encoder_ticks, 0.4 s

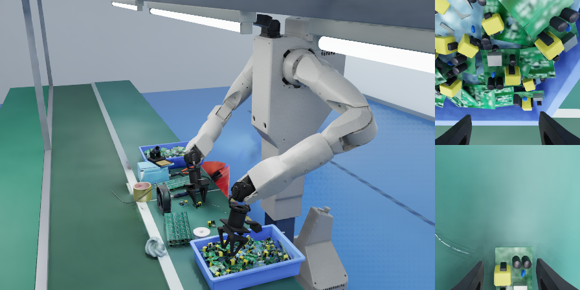R joints -25 -31 61 90 19 -31 60, 437 5 30, -5 37 -93, 98 17 1, 44. L joints 25 77 -56 -91 -79 -38 27, 504 553 126, 29 11 -95, -15 99 7, 57. Camera 960 1699 960, -32 -88 -34, -94 34 0
1763,1699,2746,3075,2264,1695,2726,44,2333,2924,1406,1015,1151,1620,2352,57

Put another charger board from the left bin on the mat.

1910,1660,2578,3222,2187,1566,2560,46,2305,2902,1391,1044,1119,1697,2323,58
